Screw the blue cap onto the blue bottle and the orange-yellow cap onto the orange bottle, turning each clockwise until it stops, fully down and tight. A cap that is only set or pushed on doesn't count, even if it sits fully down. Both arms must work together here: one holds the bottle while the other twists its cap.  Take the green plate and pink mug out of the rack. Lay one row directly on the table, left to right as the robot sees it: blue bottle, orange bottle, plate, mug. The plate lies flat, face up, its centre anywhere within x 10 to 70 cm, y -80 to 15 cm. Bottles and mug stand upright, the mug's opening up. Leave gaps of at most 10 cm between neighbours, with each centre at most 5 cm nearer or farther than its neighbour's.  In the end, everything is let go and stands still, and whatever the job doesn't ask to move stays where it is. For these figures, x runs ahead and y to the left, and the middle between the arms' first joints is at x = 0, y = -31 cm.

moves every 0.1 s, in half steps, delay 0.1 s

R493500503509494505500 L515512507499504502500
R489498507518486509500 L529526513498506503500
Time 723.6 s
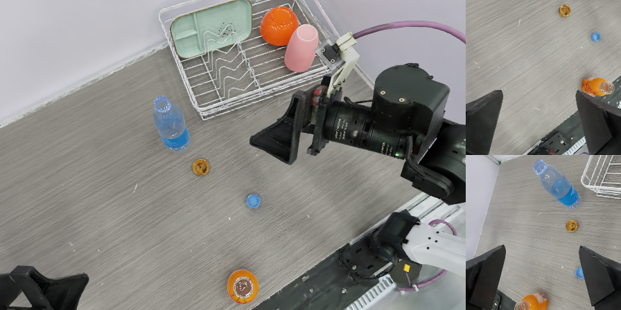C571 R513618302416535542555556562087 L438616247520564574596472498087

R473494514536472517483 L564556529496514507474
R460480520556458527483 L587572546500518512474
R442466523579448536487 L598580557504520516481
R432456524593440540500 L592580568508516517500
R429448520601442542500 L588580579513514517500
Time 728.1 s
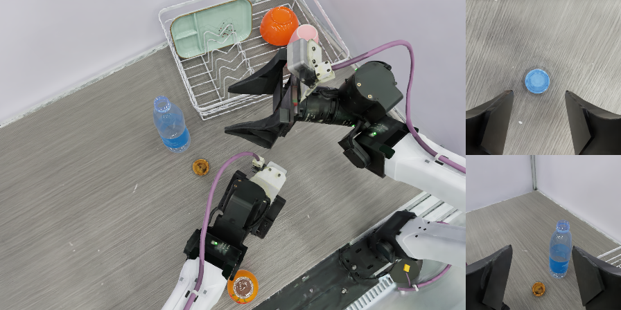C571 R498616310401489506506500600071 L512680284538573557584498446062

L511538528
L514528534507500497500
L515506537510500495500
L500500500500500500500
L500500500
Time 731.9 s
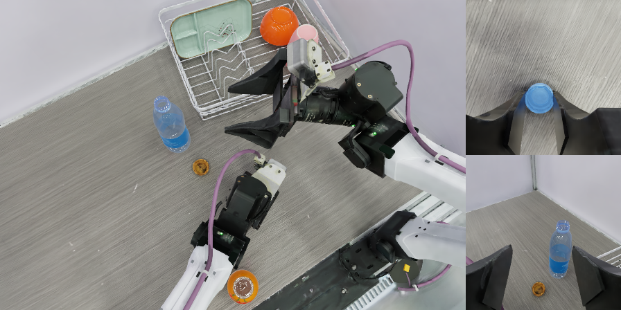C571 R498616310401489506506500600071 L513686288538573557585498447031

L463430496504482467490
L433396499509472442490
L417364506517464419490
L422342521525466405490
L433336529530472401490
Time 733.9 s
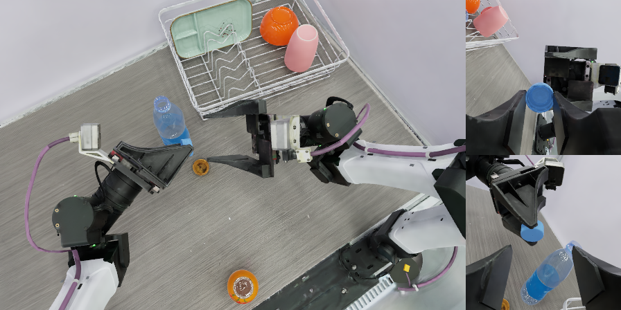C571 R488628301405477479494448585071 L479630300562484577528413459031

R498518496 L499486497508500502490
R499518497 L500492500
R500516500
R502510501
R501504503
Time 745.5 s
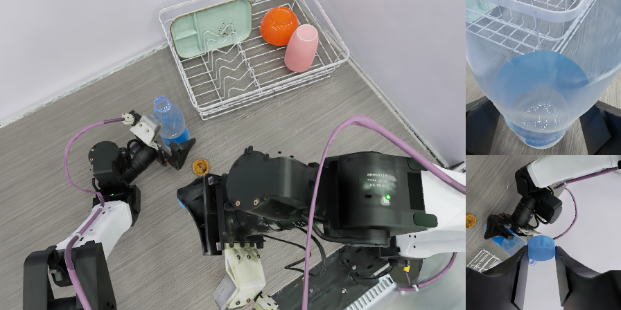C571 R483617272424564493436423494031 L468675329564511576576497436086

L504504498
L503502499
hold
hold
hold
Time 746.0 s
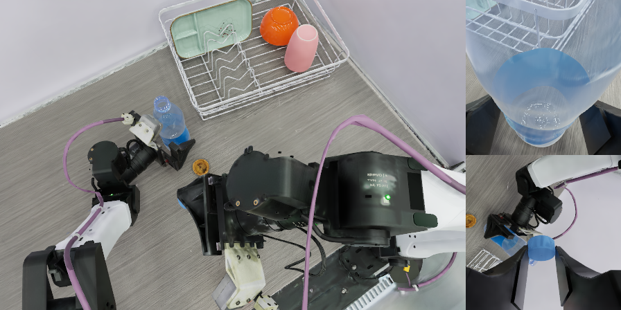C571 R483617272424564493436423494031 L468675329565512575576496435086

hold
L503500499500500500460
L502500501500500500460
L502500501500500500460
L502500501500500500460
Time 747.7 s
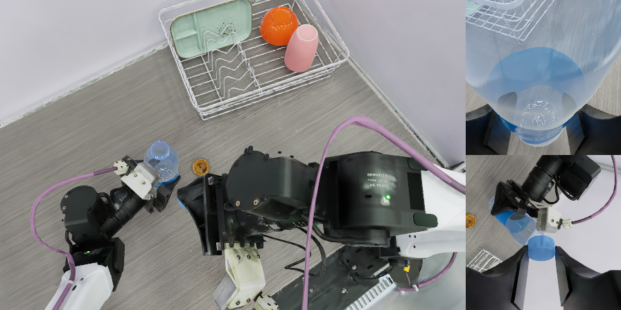C571 R483617272424564493436423494031 L464663294561524576575515436054

R496514488506496483490 L469540336499500537490
R493526477511494470490 L473554348499502537490
R484550460523490444490 L484562395500504528490
R487580452531488423490 L493572430496504518490
R494598468532488424490 L498558464497504510490
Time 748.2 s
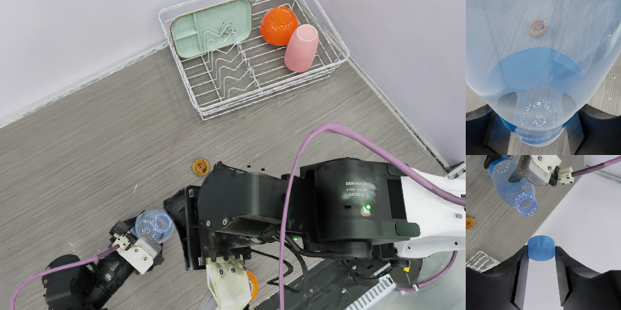C571 R476618265433574493427433487031 L460669270555534576571529436054

R505608489530490432490 L498544480499502506490
R528590512523496451490 L498524487
R531554519516498470490 L498510492
R528522512510496483490 L498506492
R524514507507496488490 L497506489
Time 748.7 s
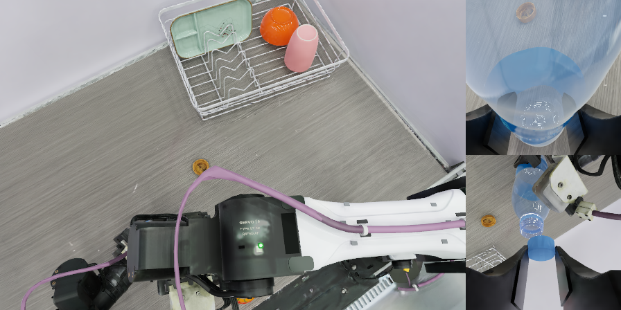C571 R474631263454589500413455479031 L460674268555536575569530435054

R524512507507496488490 L498508487
R522512506506496490490 L498510487
R522512506506496490490 L499508490
R521512504506496490490 L499502495
R521512504503496490490
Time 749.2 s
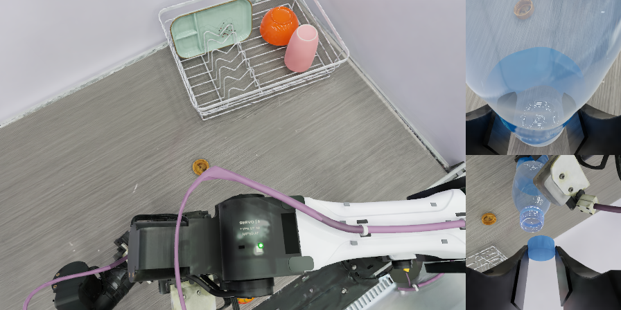C571 R474631264455589501413456478031 L460675267555537575570530435054

R517510503502498492490
R513508501501498494490
R509506501
R504502500
hold
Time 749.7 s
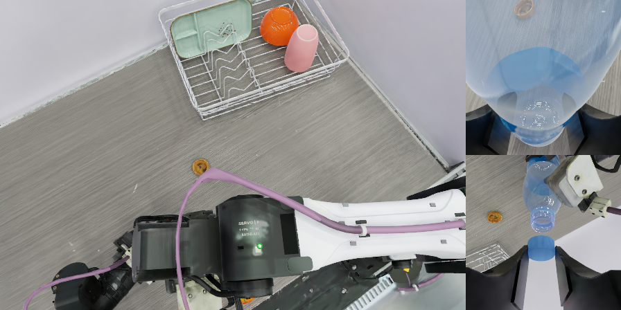C571 R477633264459591501411461476031 L459675267554537575570530435054

hold
R500496500
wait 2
R497496501
R498496499
R497496501
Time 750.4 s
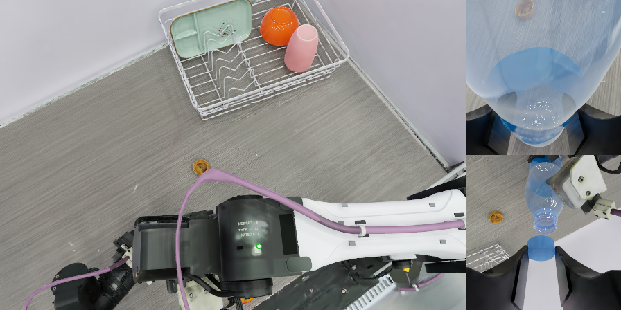C571 R477633264459591501411461476031 L459675267554536576570531435054

R497496501
R497496501
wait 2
R495504490
R492508479
R487518478
R484526483
R483536494
R480538502
R477542500
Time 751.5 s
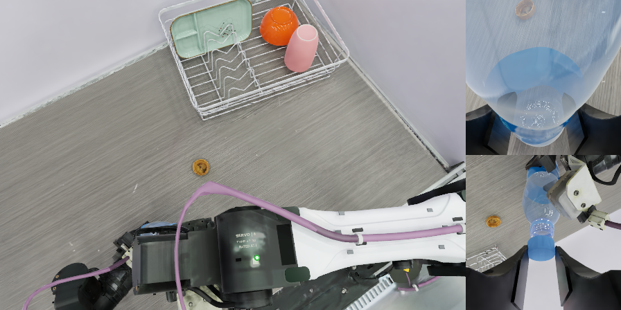C571 R476636261459591501412460474031 L459675267554536576570531435054

R476544502
R476540502
R480538502
R483532501496512500490
R485530502494518499490
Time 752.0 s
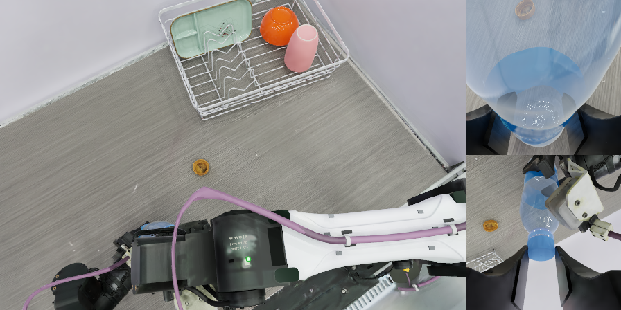C571 R474638261457590501413459474031 L459675267554536576570531435054

R485526502484538500490
R485526502476552497490
R483524501464578497490
R481522500453596497490
R483522501447610498490
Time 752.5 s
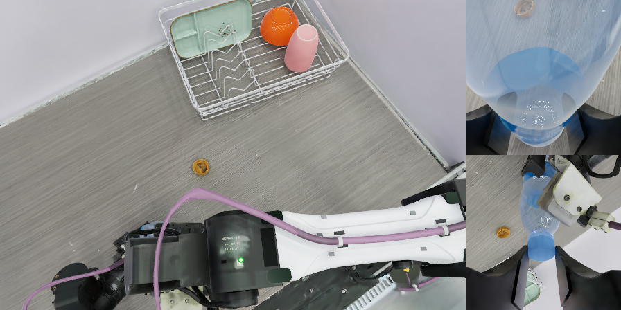C571 R473639261457590502410457506031 L459675267554537576570530435054

R485518502443616498490
R487518502442618500490 L501496503
R489514503440620499490 L501496503
R491514504439622500490
R491514504437622499490
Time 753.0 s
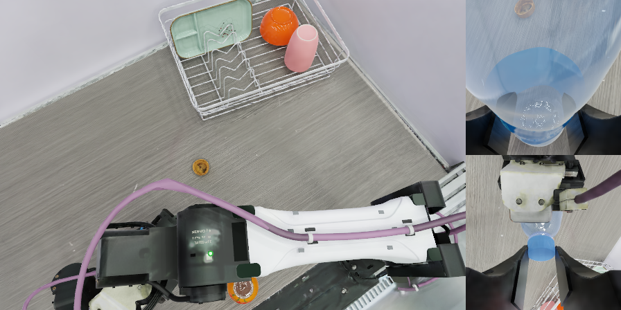C571 R472640261457590503437468571031 L459675267554537576570530435054

R492516505437622499490
R492516505438624498490
R491516506438624498490
R490516505438626498490
R490516505437626499490
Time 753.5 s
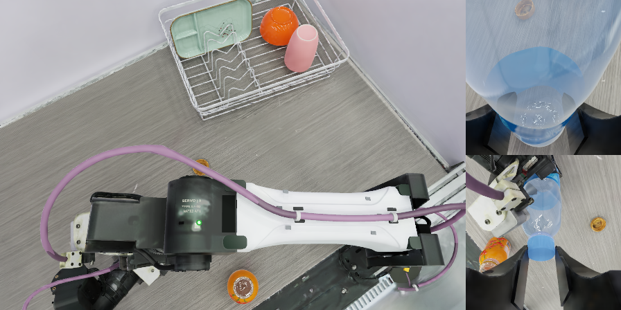C571 R473640262458591503499497600031 L459675267555536575569531435054

R489516503437626499490
R500500500500500500490 L496498502
R500500500500500500490 L493496508
R497500501507486500490 L493496508
L497498505
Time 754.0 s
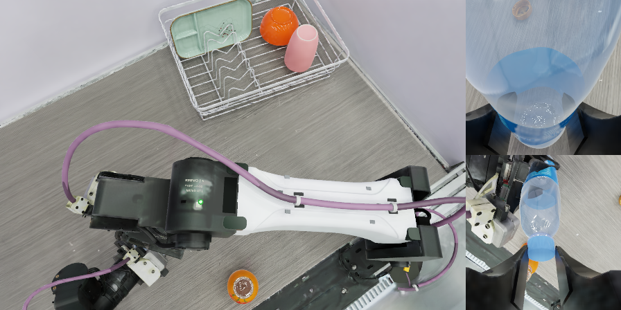C571 R474640262459591501523509597031 L460675266555537575569531434054

L495498504
R496504502 L495498504
R493508503500502500490 L496498502
R493508503493518500490
R496508502484532500490
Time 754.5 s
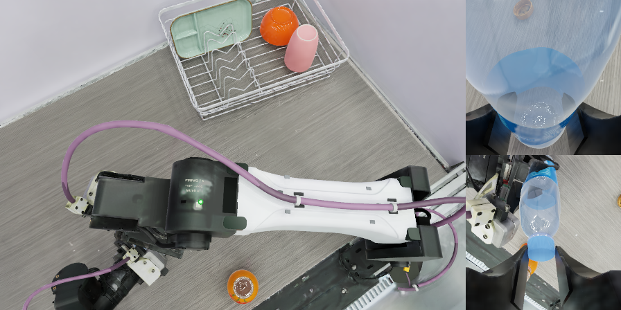C571 R474640262458591502523509597031 L460675267555537575569531435054

R496510502484534500490
R496510502486530501490
R496510500488524500490
R496510500488522500490
R496510500489520498490
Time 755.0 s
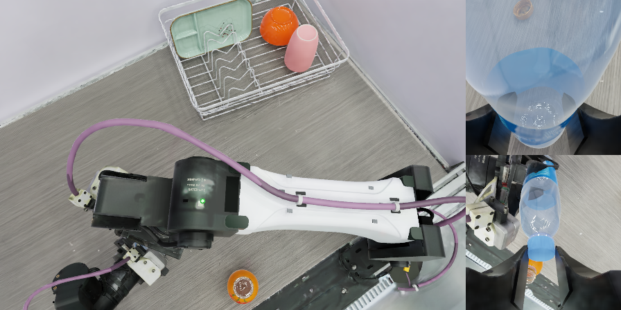C571 R474640262458591502530512595031 L460675267555537575569531435054

R496510500491518499490
R496510500491516499490
R496510500494512499490
R496508500494508499490
R498508499
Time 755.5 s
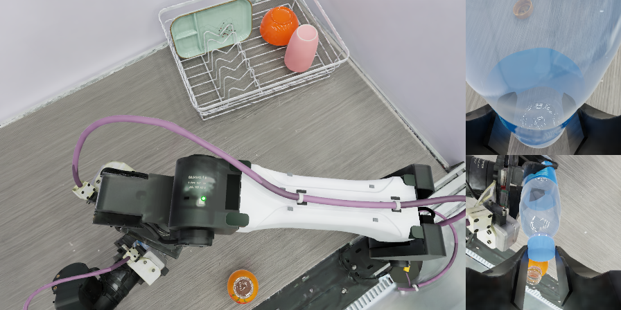C571 R474640262458591502537515592031 L460675267555537575569530435054

R498508499
R498508499
R499508497
R498508499
R498508499
R499508497
R498506499
R498506499
R499502502499500497517
R498500503498504499517
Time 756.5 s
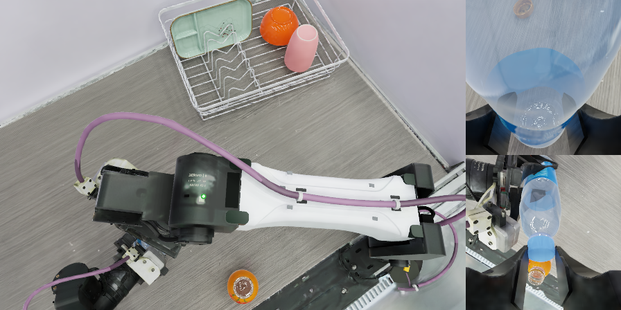C571 R473640262458591502539516591031 L460675267555537575570530435054

R499498502499504497516
R502488504 L503504499
R515460507 L506512494
R524440507504498505500 L507514492494504499490
R535426507505498508500 L502512492494504494490
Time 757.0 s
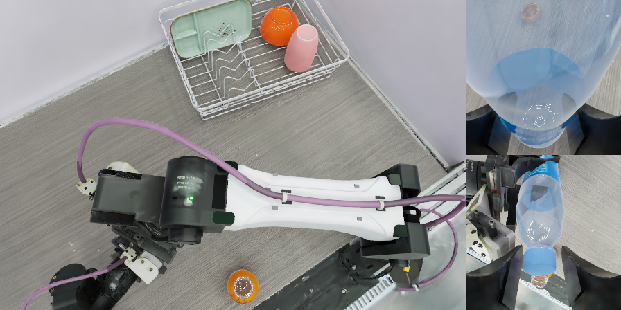C571 R473644261462592500542517589046 L459673268554535577570532437054

R545420506505498508500 L500512493494504487490
R550426507506498506500 L492510493494504471490
R549422508506496509500 L488508493493504454490
R540424508507496511500 L486502496495506439490
R530430509506496513500 L489494495498508431490
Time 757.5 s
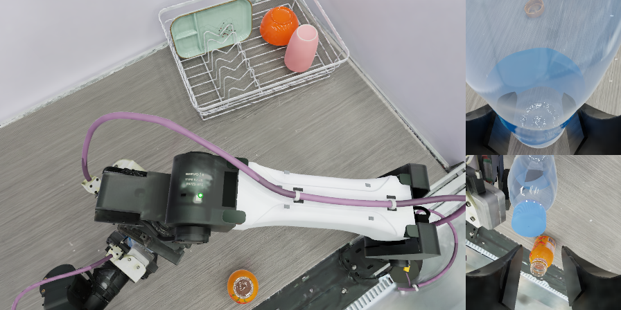C571 R478640261464593500543517589046 L454675268556528578576519438054

R523440509507496511500 L496492495501510440490
R520446510505496510500 L504492493501510452490
R520448510505496510500 L512492491500510469490
R518446509507496511500 L516492489500510481490
R515448509507496511500 L514494488499508490490
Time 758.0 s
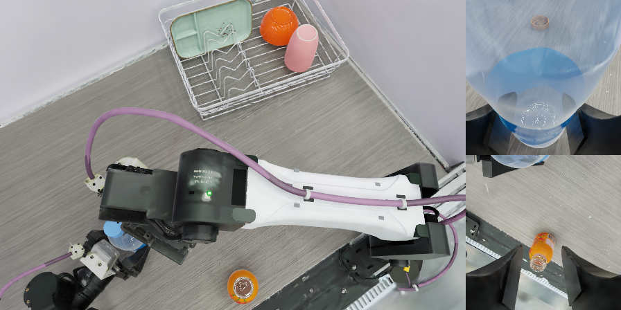C571 R479638261463593500543517589046 L452674269562512578578499438054

R510456506505496510500 L512500488500508493490
R506476506506496506500 L510506487497506493490
R501500505 L509508489496506495490
R498516503 L509512489496504495490
R496518502 L508512491495502497490
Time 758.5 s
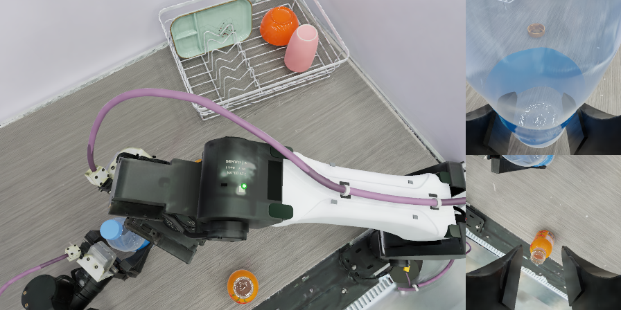C571 R481630261457590501540518590046 L453673269564509576577499436054

R495516501 L504512493
R495516501 L503508495
R496516500 L503506495
R494514499 L503506495
R494514499 L503506495
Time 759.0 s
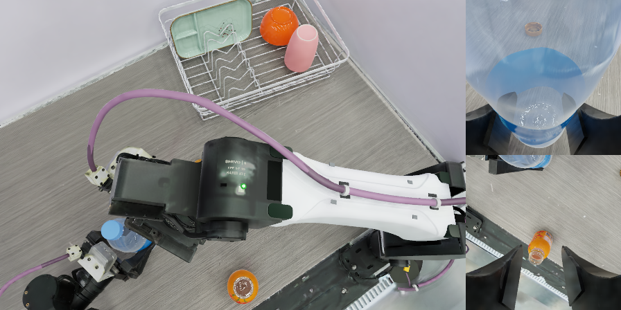C571 R481631262458591502540517590046 L453674268565509576576497435054

R496510500 L501504498
R498504499
hold
hold
hold
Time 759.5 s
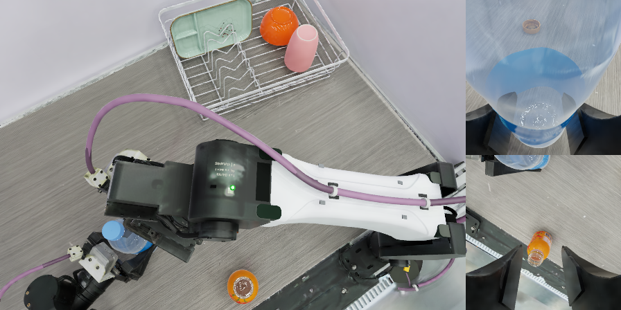C571 R480633262459591502541516590046 L453675267565510576576495435054

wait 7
R500496500
R500496500
R500496500
R500494500
R500494500
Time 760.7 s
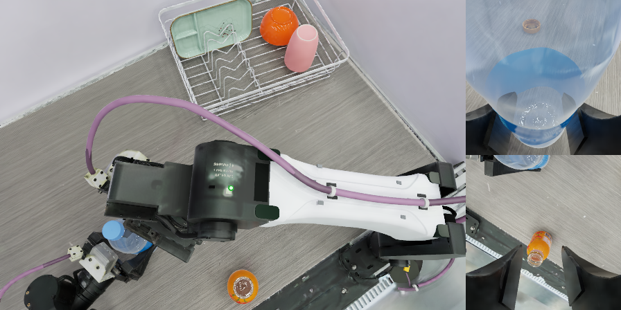C571 R480633262460591502541516590046 L453675267564510576576496436054

R501494498
R501494498 L500498500500500500534
R501494498 L501500498500500500534
R502494501 L499500497500500500532
hold
L495496490499498502500
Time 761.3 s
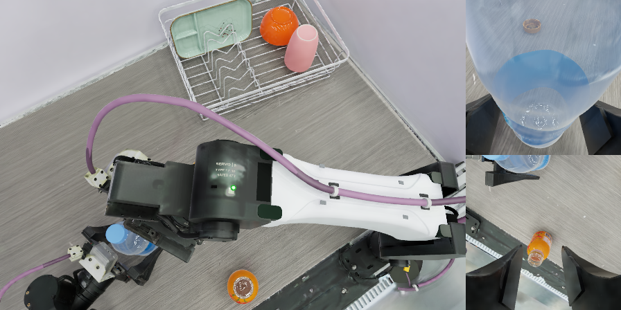C571 R480632262459591502541516590046 L453675267564510576576496436086

L490494482495498504500
R503498499496498507500 L478488463489494507500
R506496501494496513500 L467488447482490510500
R520492505492488533524 L463494431475488510500
R524484510490482550524 L466506421467488508500
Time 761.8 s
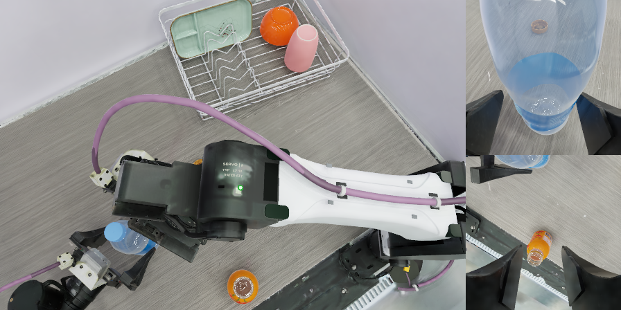C571 R483633262457590500540519590052 L447668263559515579580503440086

R534476514496472572518 L480518410458488503500
R527460514501466592500 L492518402452488501500
R523458512514460600500 L532516389441486497483
R521454512524456603500 L567510379433484494483
R526452516540454604500 L599500394431478493487
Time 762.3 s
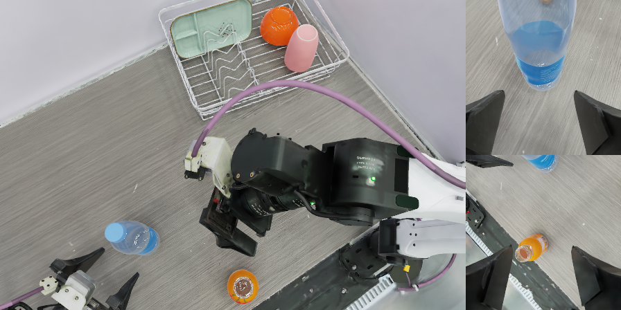C571 R499633266424564493518531593069 L445666248548536580586499449071

R537448520552452604500 L613492414430474492500
R544438524568452600500 L616492448432466489500
R550426526579454597500 L601490477434454490500
R541414525590456587500 L587484522441440497500
R537414525593458578500 L579480559449430504500
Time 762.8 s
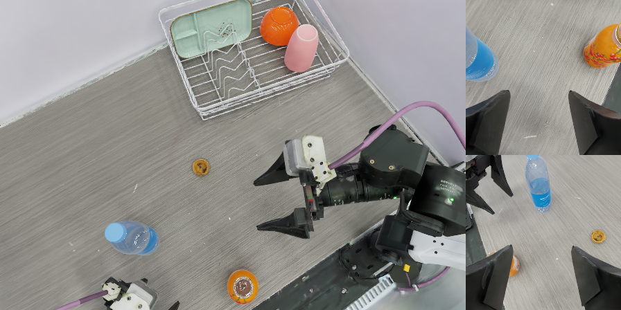C571 R512625274402516492491499600069 L472659238545560567587488452070

R518426516580462558500 L565482605460424511500
R505444508564468541500 L551486639473420514500
R497470493542474523500 L529498660489424514500
R492490490526480511500 L520500667502432513500
R490508497512488503500 L507510670508444510500
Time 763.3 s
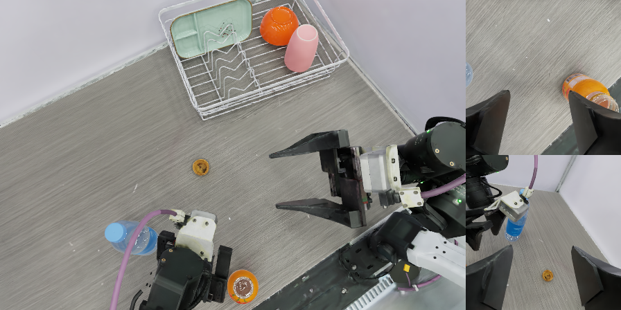C571 R515611276403492479484459590069 L486660259517579559598491484070

R489518503504492498500 L500518673512452507500
R489522507500496496500 L485534678515460507500
R489524510499498495500 L474546681517462506500
R491524511497500493500 L459552676520466505500
R494516506 L453552670520470505500
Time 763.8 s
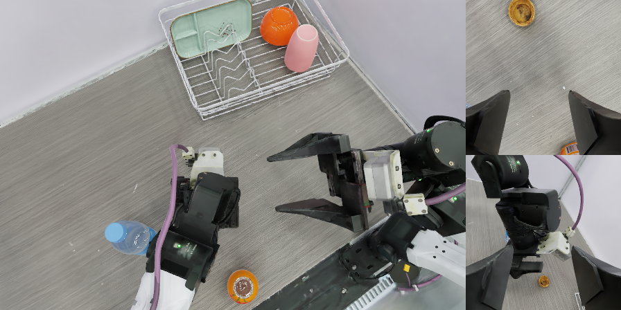C571 R514613276403493476481457588069 L485670288498579562600499505070

R499504502 L462536632520476503500
L471518602518482501500
L483500562516488500500
L490490543514492499500
L492490533512494500500
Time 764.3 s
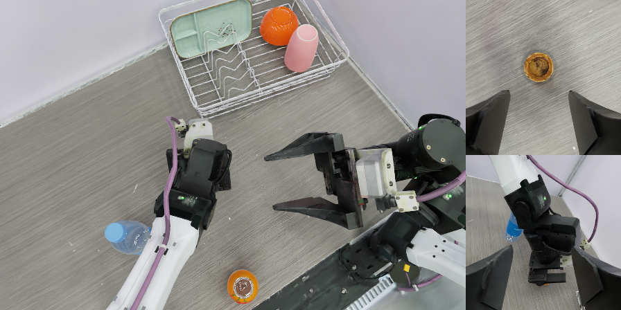C571 R514613277403494476481457588069 L481676302492575565599500513070

L492494525509494501500
L492496525509494501500
L490496524509494501500
L491496523507494500500
L493500515504496500500
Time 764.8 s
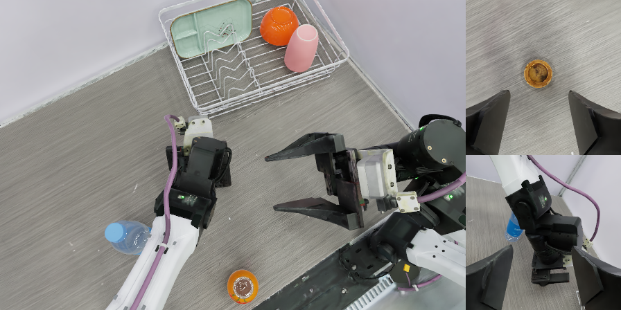C571 R514613276403494476481457588069 L481676305491573567599499514070

L496500507
hold
hold
hold
hold
hold
L502502497
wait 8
L501506503
L500512507
L499524518
L498536527
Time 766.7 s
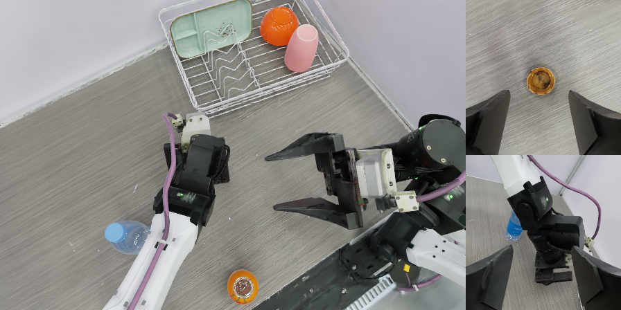C571 R514614277403494476481457589069 L480677306490573568599500515070

L497536528
L496530526
L496518521
L499512521507500497500
L500514516
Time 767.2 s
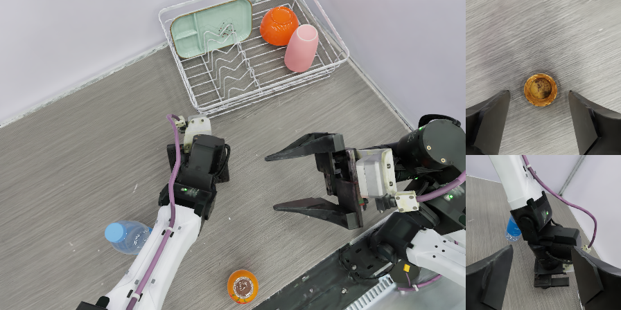C571 R514614277403494476481457589069 L480683308489573567599500516070

L498518511
L498516508
L497514505
L496514502
L496514500
